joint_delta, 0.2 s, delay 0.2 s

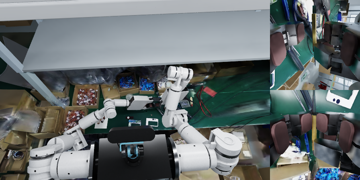R joints 151 -112 -76 -87 157 -145 -14, 420 -261 100, -2 18 -98, -11 98 18, 15. L joints -113 -91 154 -98 -38 44 -72, 467 -238 104, 13 -90 -42, 3 -42 91, 53. Camera -101 -11 1277, 52 -2 -86, -6 -100 -2

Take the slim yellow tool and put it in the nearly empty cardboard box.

R500500500500500500500499 L503493503508506494501499
